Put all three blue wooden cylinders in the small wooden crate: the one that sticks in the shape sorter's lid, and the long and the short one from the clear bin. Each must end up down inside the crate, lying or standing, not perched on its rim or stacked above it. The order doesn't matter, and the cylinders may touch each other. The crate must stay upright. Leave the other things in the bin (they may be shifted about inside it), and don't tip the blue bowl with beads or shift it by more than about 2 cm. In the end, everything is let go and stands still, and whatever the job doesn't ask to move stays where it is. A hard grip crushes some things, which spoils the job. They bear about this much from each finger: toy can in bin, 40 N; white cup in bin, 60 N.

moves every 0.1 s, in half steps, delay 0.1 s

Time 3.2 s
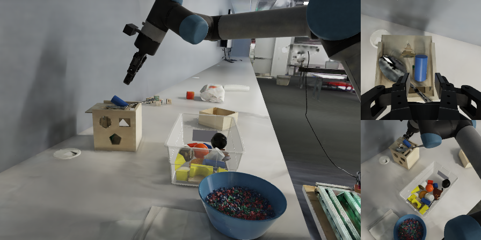C517 R456532463453588510502489599037

hold
R494510500
R486518501500502500500
R463544505500506500500
R444568506500510500500
R435582509501510501500
R434588510501508501500
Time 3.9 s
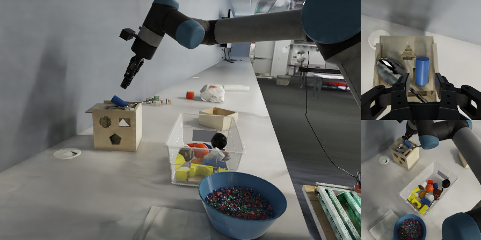C517 R453536463454588511503490599037

R444578511501506501500
R457564512
R469546510
R478534510
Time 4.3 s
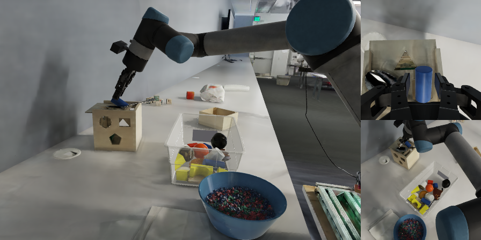C517 R446546464454588512506490599037

R485522508
R489514506
R493508505
R494504503
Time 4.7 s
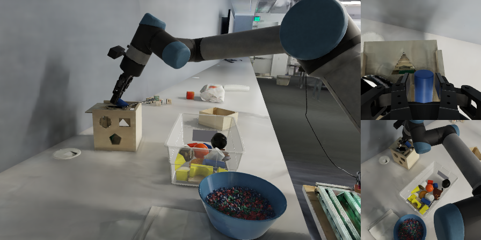C517 R444550465454588512506490599037

R497500503501502501463
R497498503501502501463
R499498504500500500463
R499498504
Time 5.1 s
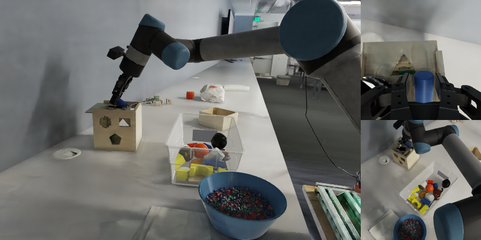C517 R444550465454588512506489599031

R500500503500500500474
R500500503500500500474
R501500501500500500474
R501486501
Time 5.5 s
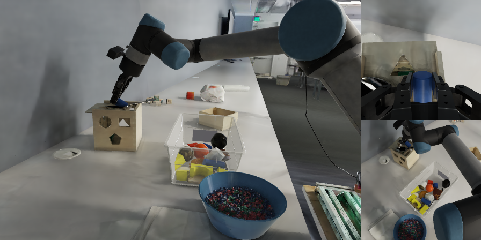C517 R444550465454588512506489599026

R501472501
R503442503
R503414503
R518398510501498499490
R533388517501494499490
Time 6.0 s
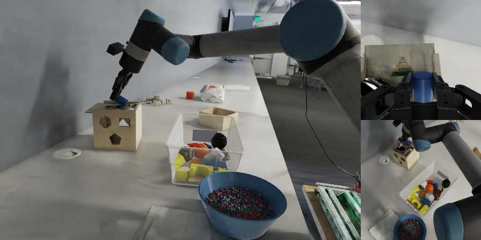C517 R444546465454588512506490599026

R573410539502484491490
R609434558504474487490
R646462581505466480490
R672484596506458476490
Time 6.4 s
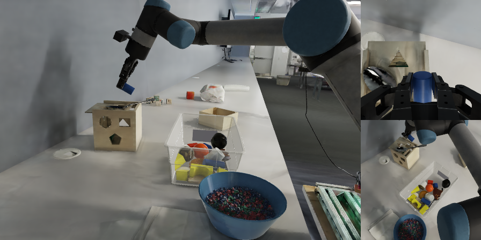C517 R453535471457590510499488599026

R689500604506454473490
R696508608506450470490
R701512609506450470490
R704514609506448470490
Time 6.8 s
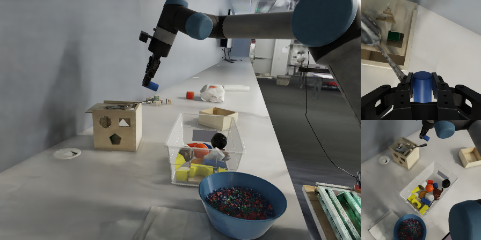C517 R472536482466594505481487597026

R705516610507448469490
R707516612507448469490
R707516612507448469490
R707516612507448469490
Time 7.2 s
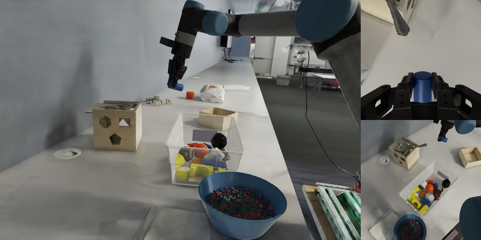C517 R496539496477597502459489590026

R707516612507450469490
R707516612507450469490
R704528612506452470490
R701540609504454471490
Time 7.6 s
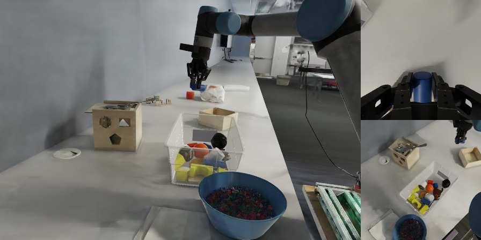C517 R524543512492600501437494578026

R677562596505464477490
R656584584502472483490
R615584561502482489490
R583576543501488493490
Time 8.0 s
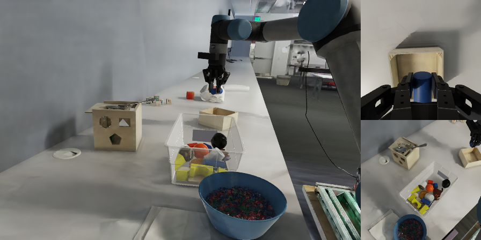C517 R542549523500600502427499568026

R552554526501494496490
R530536514
R516520506
R509510502
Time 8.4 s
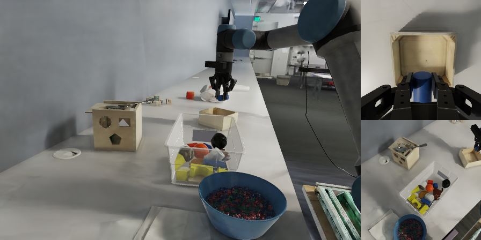C517 R550557527502600503424500566026

R504506501
R503504500
hold
hold
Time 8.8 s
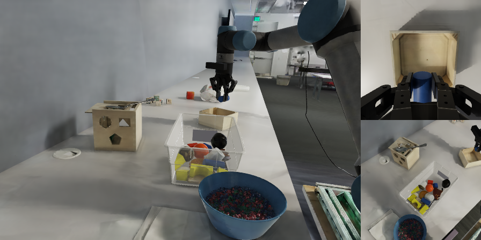C517 R550557527502600503424500566026

hold
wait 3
R501504499497500494490
R506510497495500490490
R511528494489500476490
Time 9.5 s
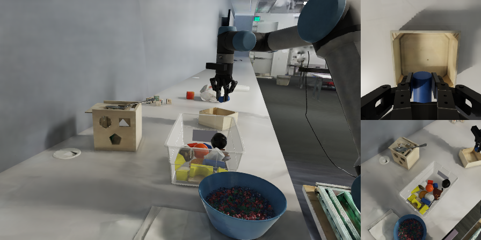C517 R551558527503600502424501566026

R515546489483500465490
R514574491483500465490
R511598491484498470490
R507608493489498479490
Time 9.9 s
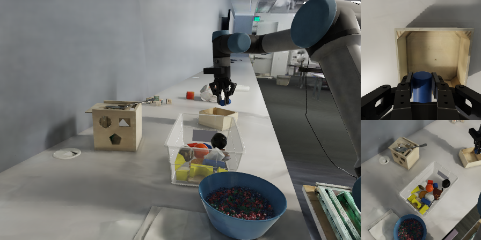C517 R553563526514599497425513565026

R503612494492498488490
R500596497497500494490
R498580496
R497558497
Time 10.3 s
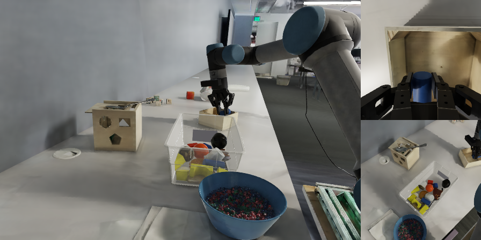C517 R554575526521598493426520564026

R497542497
R497530497
R497520497
R497514497499500499514
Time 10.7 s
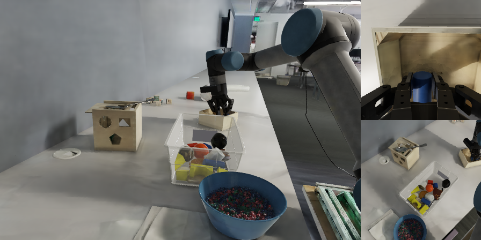C517 R554581526521598493426520564026

R499508499499500499511
R499506499499500499511
R497504500500500500511
R496502499500500500508
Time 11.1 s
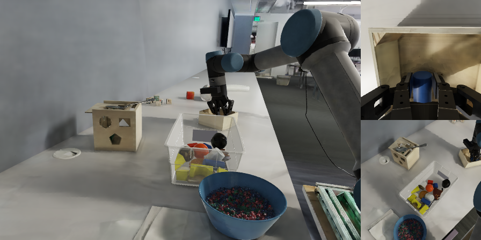C517 R554582526521597493426521564033

hold
hold
R497486500
R500474500
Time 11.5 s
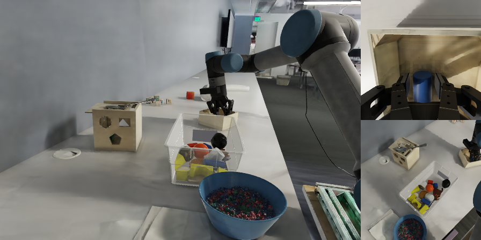C517 R553582525521597493426521564037

R500438500
R501406499
R498368493503510503500
R498338487504518504500
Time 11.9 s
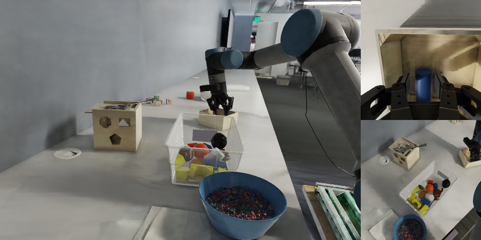C517 R553577525522597493426521564037

R493330469507528507500
R488330454508536510500
R477356412509540511500
R467380376509540511500
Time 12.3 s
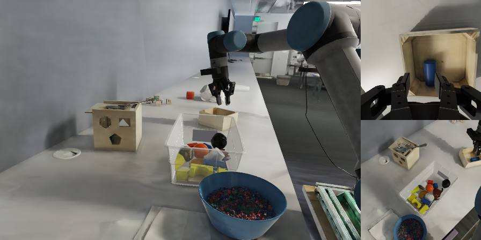C517 R552559523519598493433518572037

R457416339509540511500
R451444313508538510500
R446466297508536510500
R446480289508534510500
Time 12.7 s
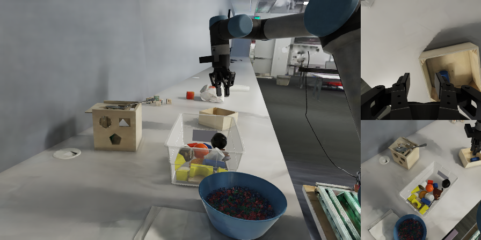C517 R547549506514599493445513583037

R444486285508534510500
R445490283508532510500
R445492280508532510500
R445494280508532510500
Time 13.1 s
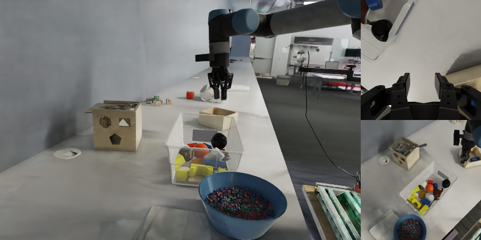C517 R540547480510599494457509590037

R445494280508532510500
R445494280508534510500
R445494283506534508500
R445494283506534508500
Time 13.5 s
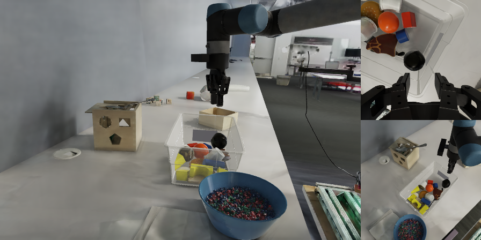C517 R533547454506600496470505595037

R445502283506532508500
R445510283506530508500
R452532306506526508500
R457550327505520507500
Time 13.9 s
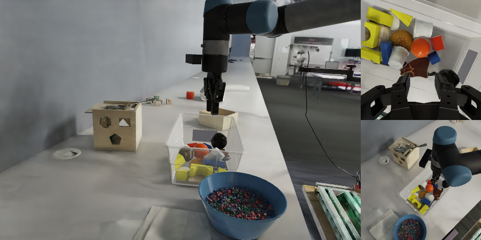C517 R526548428503600498483502598037

R469554370503514506500
R480554406502508504500
R489538441
R495522466
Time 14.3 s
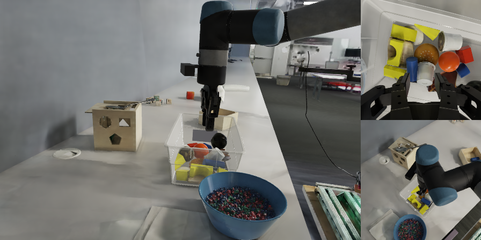C517 R521554411501600500489500599037

R498512482
R500504492
R501500496
R501500496
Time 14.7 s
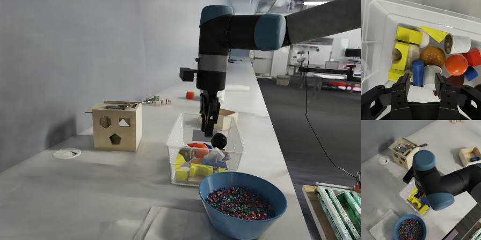C517 R521556408500600500490500599037

hold
hold
hold
hold
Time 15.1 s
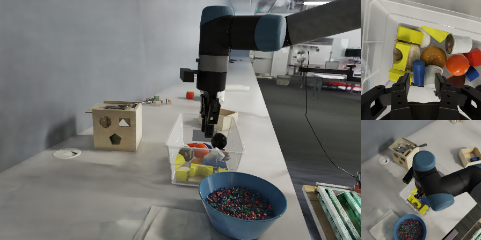C517 R521556408500600500490500599037

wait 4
R492512506
R485524508
R470558516
R457590521500498500500
R461610519
R471622514
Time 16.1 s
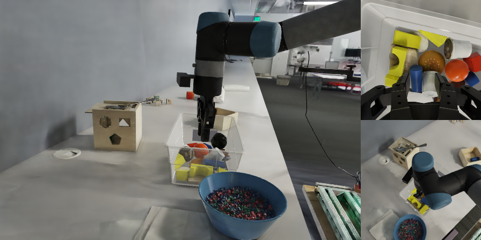C517 R518561409499600500490500599037

R482606508
R492588503
R497562500
R500544500
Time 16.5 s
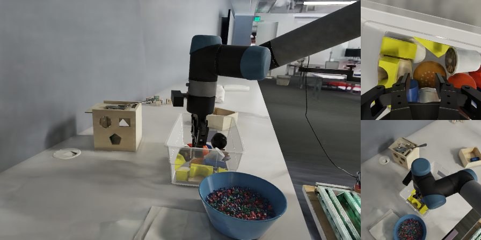C517 R515574411499600500489500599037

R501532493
R502526489
R503520479
R504516471
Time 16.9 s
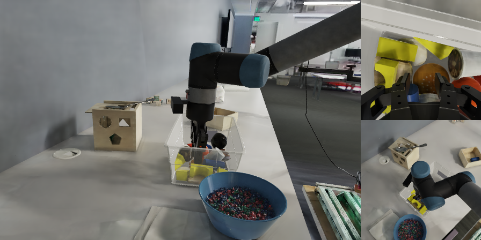C517 R515577410499600500489500599037

R504512471
R506510473
R503506479
R503504484
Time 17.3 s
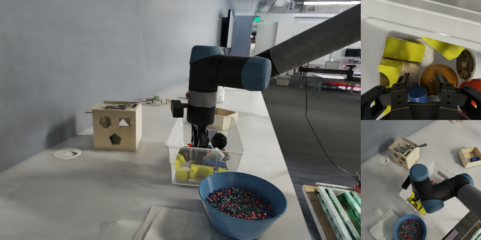C517 R516579407499600500489500599037

R509502490
R514502494
R520502499
R524502500
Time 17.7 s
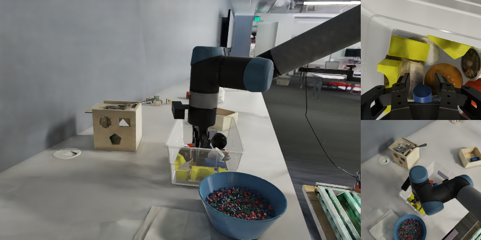C517 R517579405500600500489500599037

R527502503
R527500503
R523500505
R519500503
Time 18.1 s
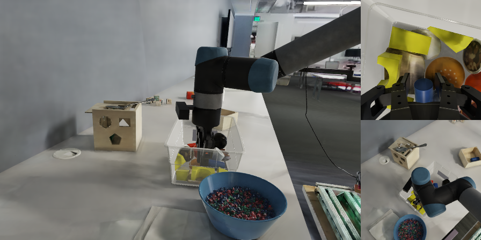C517 R519579405500600500489500599037

R513500504
R507502504
R503500503500500500463
R503500503500500500463
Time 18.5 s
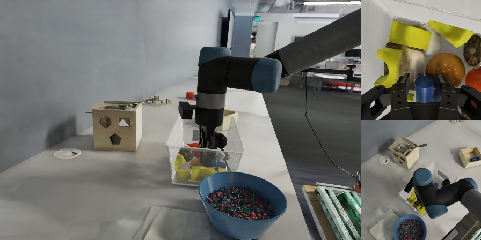C517 R521579406500600500489500599037

R501500501500500500463
hold
R500500500500500500476
R500500500500500500476
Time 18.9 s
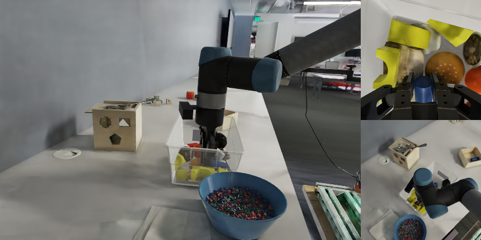C517 R521579406500600500489500599024

R500500500500500500476
R497486500
R494474500
R492448500
R490428502501498499490
R495392509501494499490
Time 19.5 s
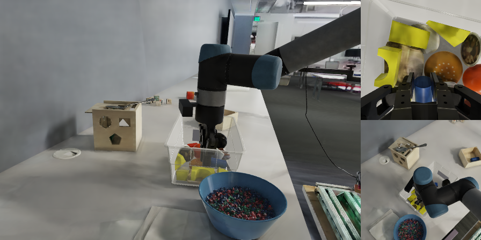C517 R521576406500600500489500599024

R502362515501492499490
R512344538501486499490
R521336557500484500490
R532354602501476499490
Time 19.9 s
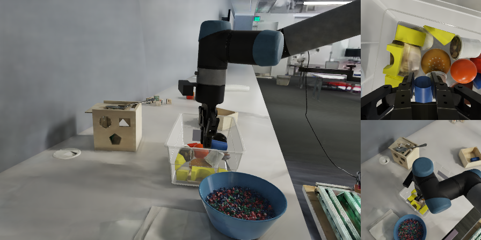C517 R521562408500600500486500599024

R542376638501472499490
R548414673501466499490
R552444698501464499490
R556468712501462499490
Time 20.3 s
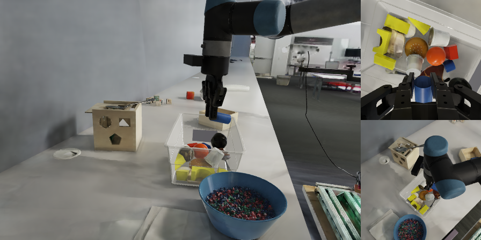C517 R525547423500600501475500597024

R556484721500462497490
R556494724500462497490
R558498725500462497490
R557502727500462497490
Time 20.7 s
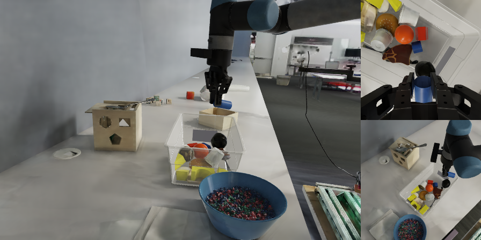C517 R531543449500600501460499592024

R558502728500460497490
R558504728501460496490
R558504728501460496490
R558506728501462496490
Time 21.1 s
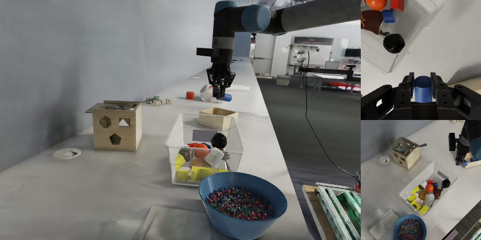C517 R538543476501600502445499584024

R558506728500462497490
R558518725500464497490
R558532722500464497490
R551558697500472497490
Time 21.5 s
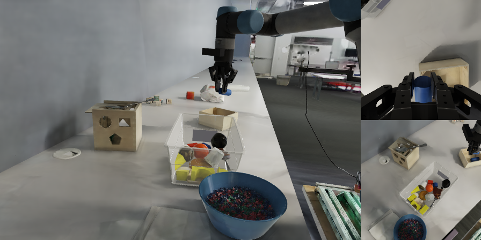C517 R545544507502600503431499573024

R545582673500478497490
R535586629499486499490
R524582592499492499490
R514560556
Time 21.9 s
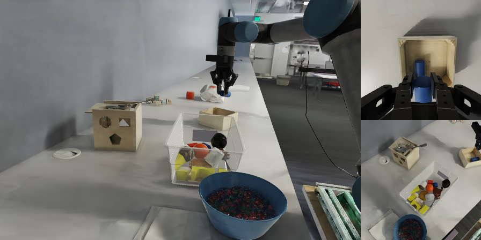C517 R550551524502600503426500567024

R507540534
R502524518
R500516508
R500510506
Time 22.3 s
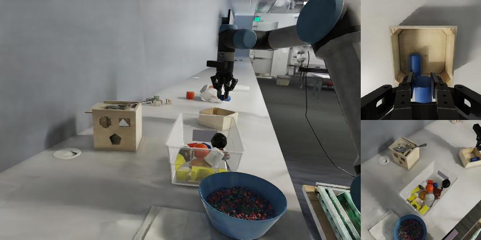C517 R552556529502600503425500566024

R499508504
R500508503
R500506503
hold
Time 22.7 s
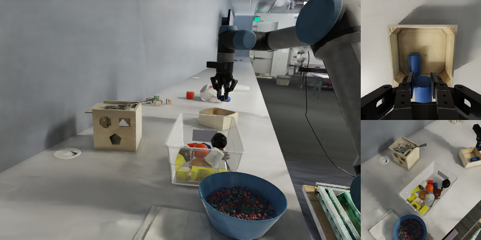C517 R551557530502600502425500566024

hold
hold
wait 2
R491502495507500501490
R483508492514500502490
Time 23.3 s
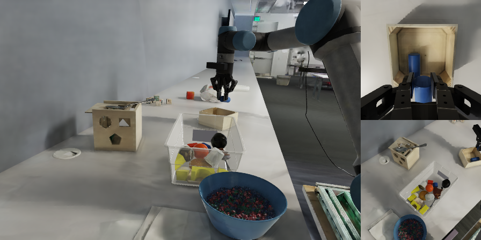C517 R552557530502600502425500566024

R462522482531502504490
R443532473546502506490
R442556472547502508490
R445576472544502508490
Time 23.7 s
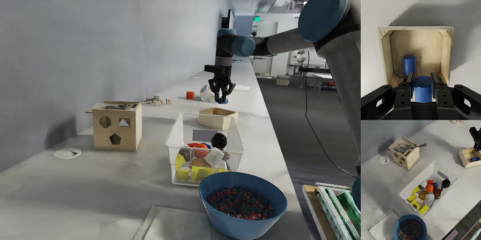C517 R548561529501599513425492566024

R462594476533502505490
R475606483521502503490
R485594487511500502490
R492584490506500503490
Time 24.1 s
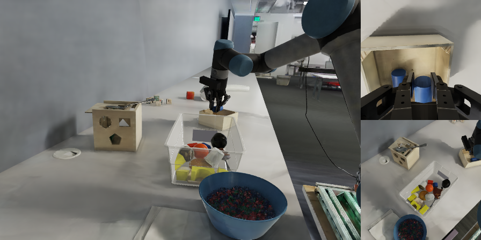C517 R543571527499596528426481564024

R495564493
R497548494
R497534494
R497524494
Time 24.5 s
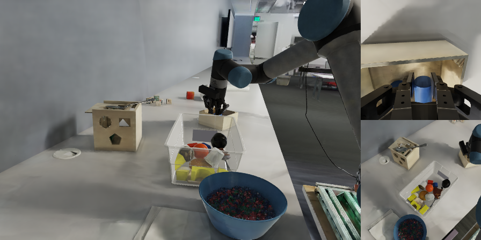C517 R542579527498595530426479564024

R497516494500500500514
R497510494499500499513
R497508494499500499513
R498506496499500499513
